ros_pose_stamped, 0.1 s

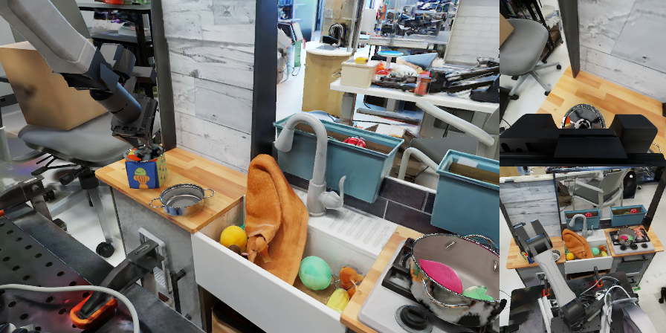R 521 268 260, 62 31 -72, 45 -90 -1, 35. Camera 117 -406 599, 68 56 -47, 64 -77 0
pose: {position: {x: 0.5207, y: 0.2684, z: 0.2601}, orientation: {x: -0.902, y: -0.211, z: -0.365, w: 0.089}}
gripper: {position: 0.0355}

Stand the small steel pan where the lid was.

pose: {position: {x: 0.5238, y: 0.2701, z: 0.2820}, orientation: {x: -0.898, y: -0.210, z: -0.375, w: 0.092}}
